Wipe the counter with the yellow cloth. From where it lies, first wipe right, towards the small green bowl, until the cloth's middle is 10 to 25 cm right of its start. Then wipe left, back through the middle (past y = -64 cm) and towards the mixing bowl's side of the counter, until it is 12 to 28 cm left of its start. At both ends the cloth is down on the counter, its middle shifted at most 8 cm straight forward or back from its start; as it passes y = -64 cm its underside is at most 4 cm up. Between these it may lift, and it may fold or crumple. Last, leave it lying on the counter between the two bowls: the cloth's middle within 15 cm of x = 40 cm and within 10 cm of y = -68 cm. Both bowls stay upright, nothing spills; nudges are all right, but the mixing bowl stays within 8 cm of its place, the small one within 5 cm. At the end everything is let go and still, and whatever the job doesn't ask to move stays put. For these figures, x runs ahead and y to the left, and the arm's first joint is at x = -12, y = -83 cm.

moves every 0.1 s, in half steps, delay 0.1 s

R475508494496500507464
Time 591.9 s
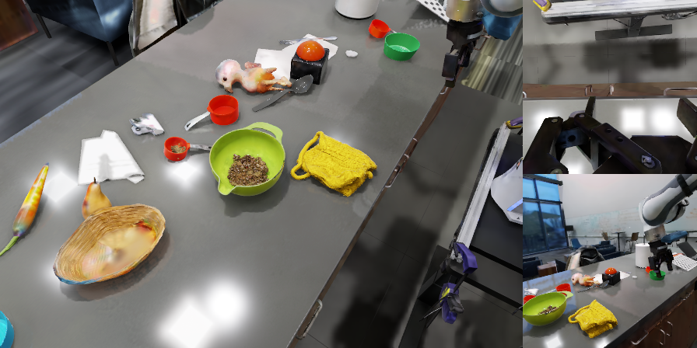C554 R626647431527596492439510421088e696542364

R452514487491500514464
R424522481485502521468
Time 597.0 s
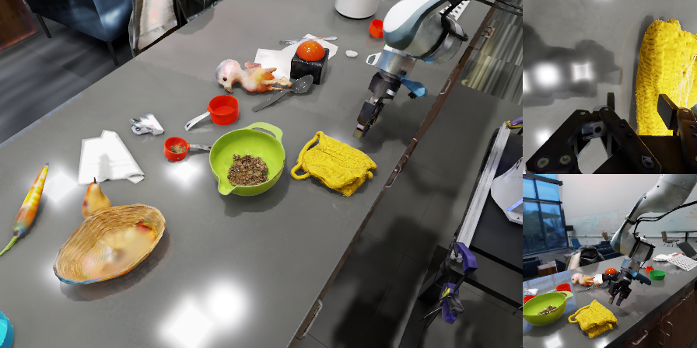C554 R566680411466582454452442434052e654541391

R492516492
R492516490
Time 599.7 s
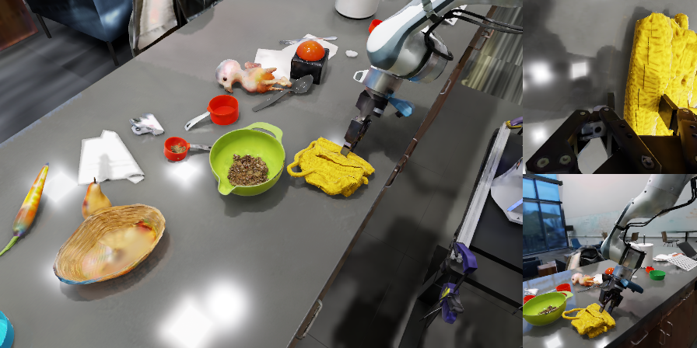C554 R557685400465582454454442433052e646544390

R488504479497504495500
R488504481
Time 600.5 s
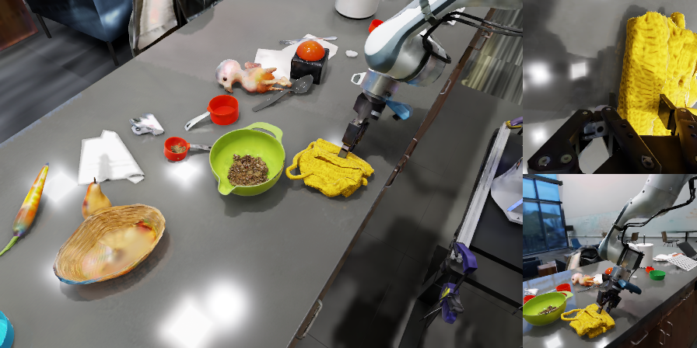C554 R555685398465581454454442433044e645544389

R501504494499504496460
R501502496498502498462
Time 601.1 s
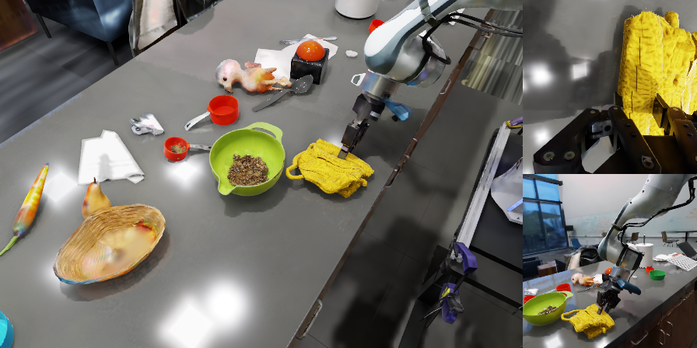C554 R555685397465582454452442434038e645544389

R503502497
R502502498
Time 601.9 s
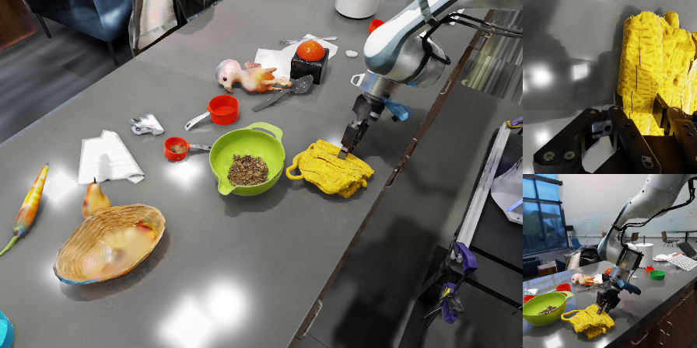C554 R555685397465582454452442434037e645544389

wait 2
R516490518
R529478537
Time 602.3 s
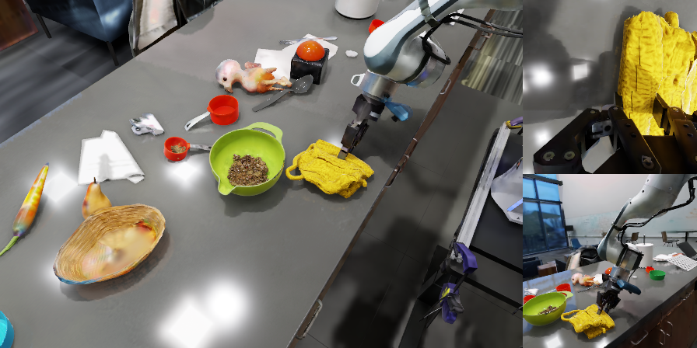C554 R555685397466582454452443434037e645544389

R546478562
R555476582
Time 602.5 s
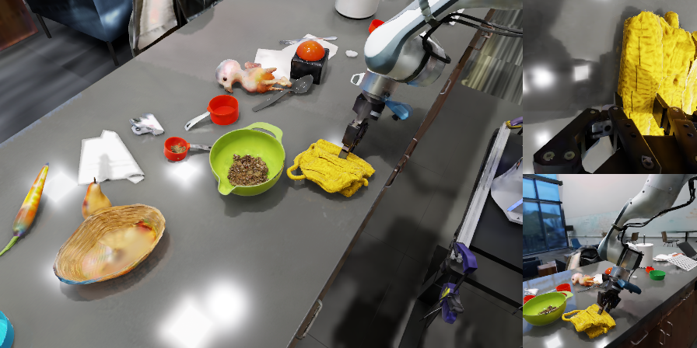C554 R557685399467582454452443433037e645544390

R560476587
R564476588
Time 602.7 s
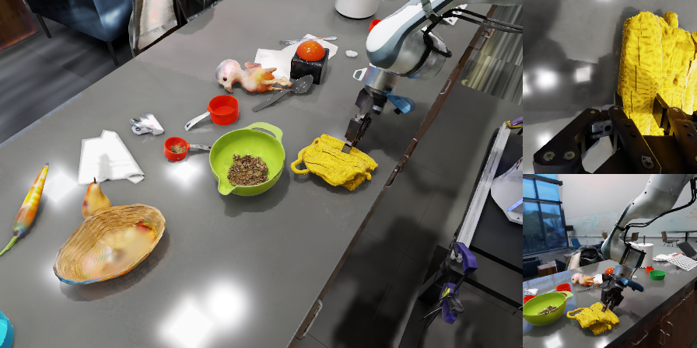C554 R560685405468583453450444434037e646544391

R565476584501498506490
R562476578500496508490
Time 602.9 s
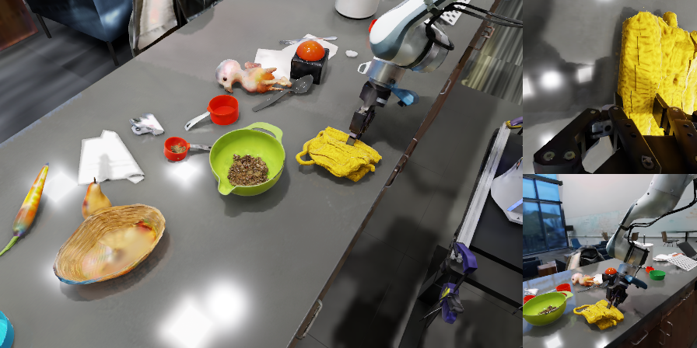C554 R564685411468583454449444435037e647544393

R561476577500496508490
R561476577500496508490
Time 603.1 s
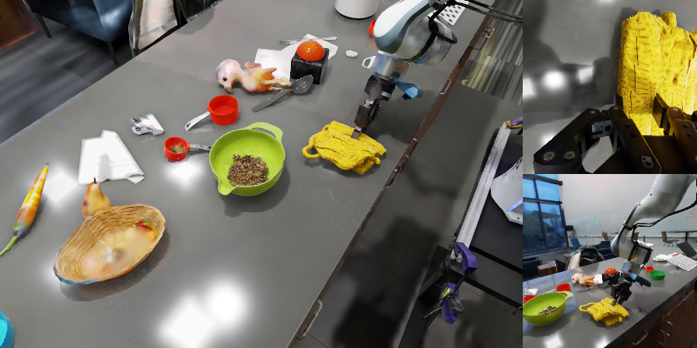C554 R567685416469583454449444435037e648544394

R559478577500496508490
R550478571500498508490
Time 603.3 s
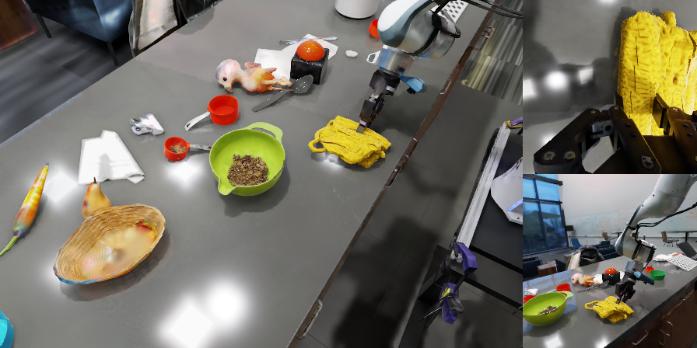C554 R573685423469583453449444435037e650544396

R543478565502498511490
R528478549502496511490
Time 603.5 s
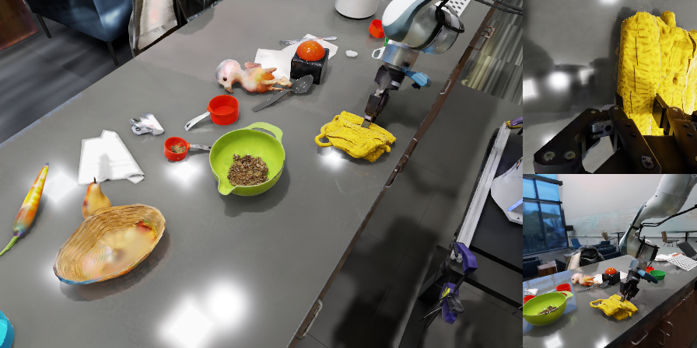C554 R577685428469583453449444435037e651544397

R516478536502496511490
R505478522500496508490
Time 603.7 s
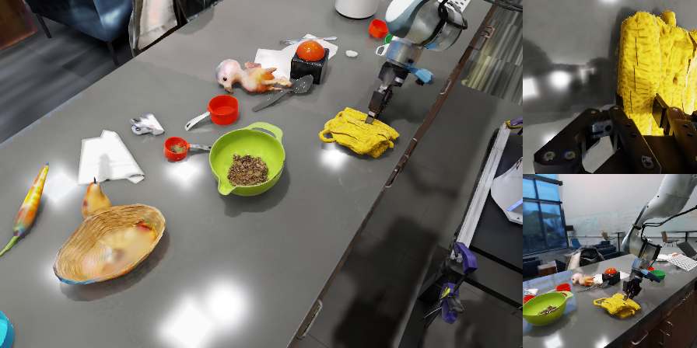C554 R580685431469583453449444435037e651544398

R499478514500496508490
R478474487500496508490
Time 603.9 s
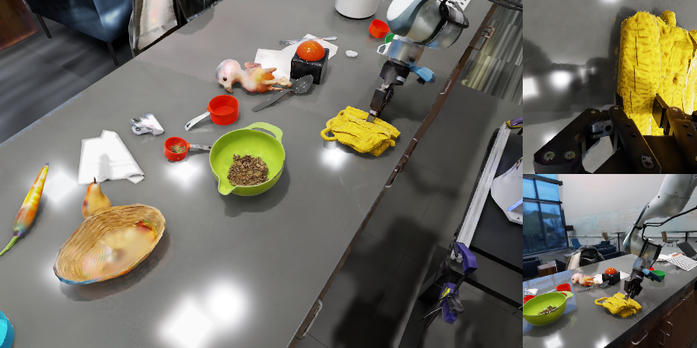C554 R581685432469583454449444435037e652544398

R461470463500498508490
R462470461500498508490
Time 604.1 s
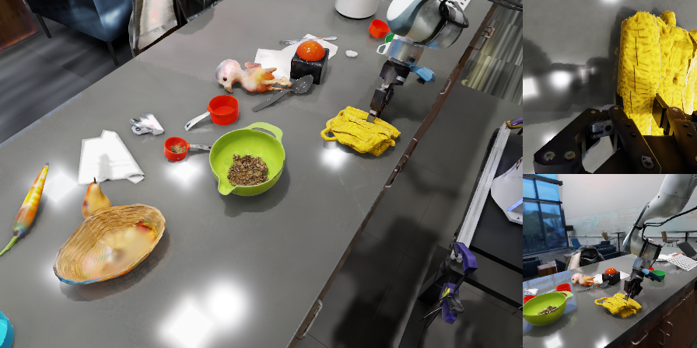C554 R580685431469583453450444434037e652544398

R449470445500500508490
R442470438502502509490
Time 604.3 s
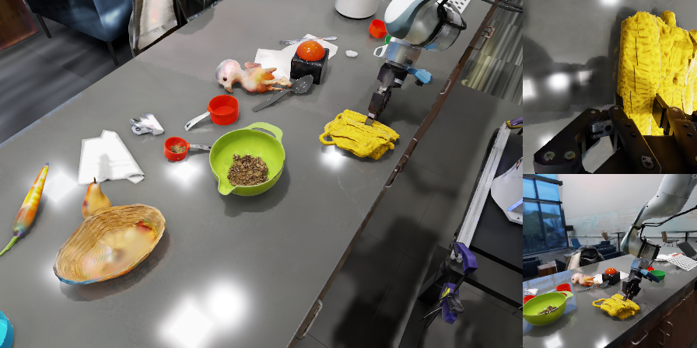C554 R578685428470582452451443434037e651544398

R440472437502504509490
R438472431504506509490
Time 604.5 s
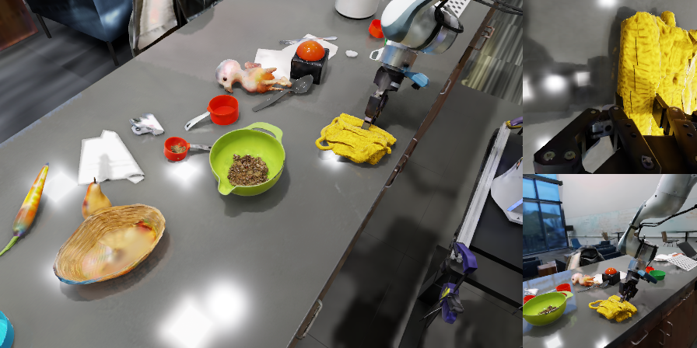C554 R575685423470582451452443434037e650544397

R439474427505508507490
R442474428505508507490
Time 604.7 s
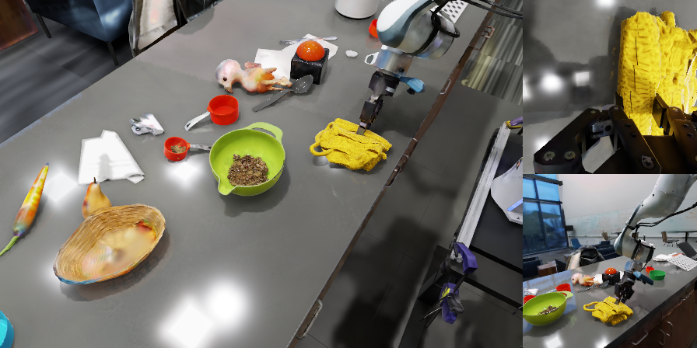C554 R570685417470582451452443434037e649544395

R445474426505506507490
R445474426503506507490
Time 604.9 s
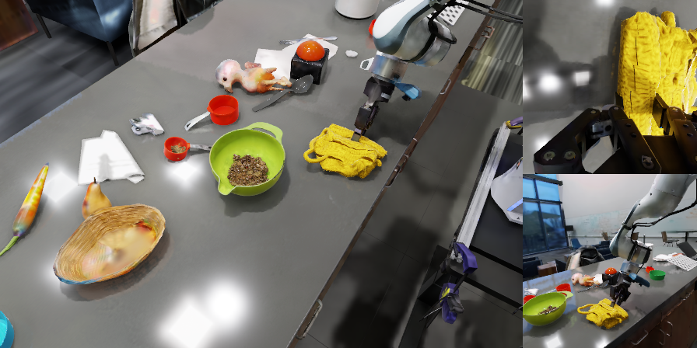C554 R566685411470582451452443433037e648544394

R446474430503508507490
R444474430503508507490
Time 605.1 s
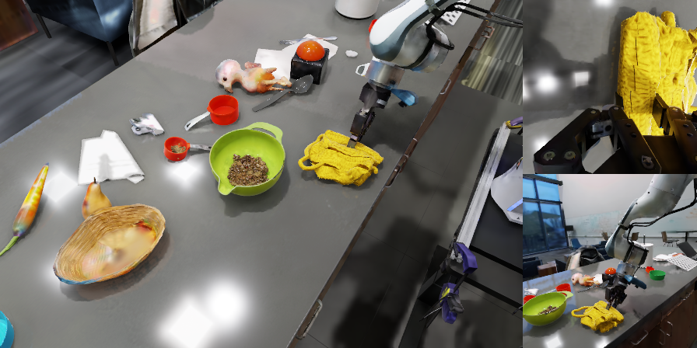C554 R562684405470582451452443433037e647544392

R440476431505508507490
R439476433505506507490
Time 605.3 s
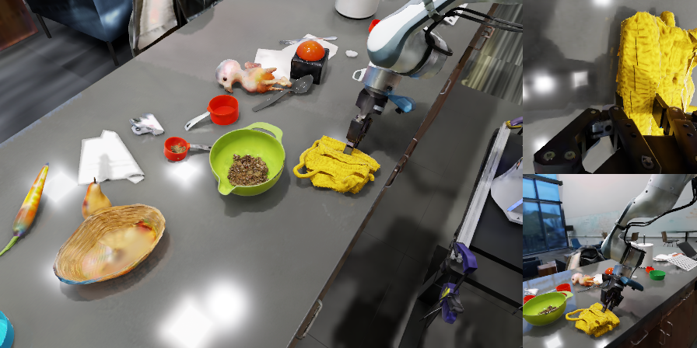C554 R559684399470582451452443434037e647544390

R435478432503506507490
R431482431503506507490
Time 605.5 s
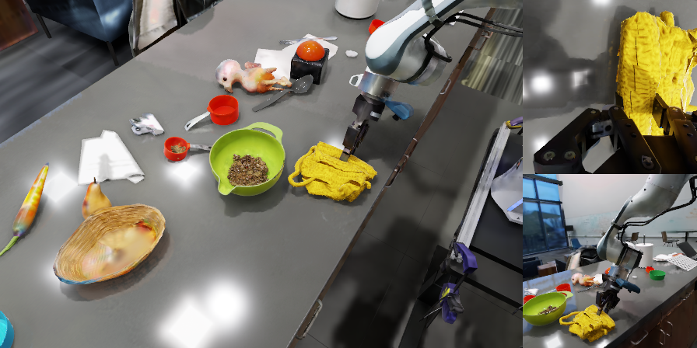C554 R555684393470582452452443433037e646544389

R432486436503506507490
R431490435503506507490
